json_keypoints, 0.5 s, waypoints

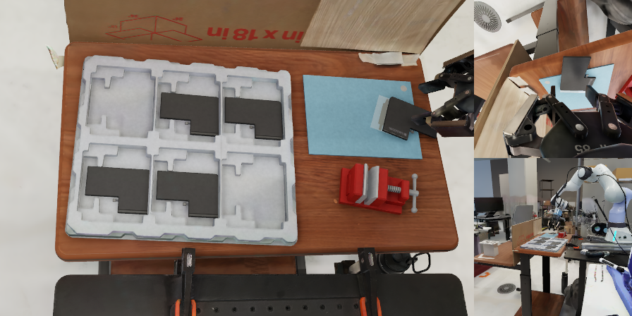R 578 -276 42, 21 48 -85, -93 37 -2, 57. Camera 148 200 851, 38 -19 -91, -9 -98 16
{"arm": {"points": [552.6, -333.8, 143.7, 613.6, -290.2, 42.3, 542.1, -261.5, 40.9]}}

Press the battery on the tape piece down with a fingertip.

{"arm": {"points": [574.8, -303.1, 135.8, 633.7, -262.2, 32.0, 562.1, -232.6, 32.1]}}
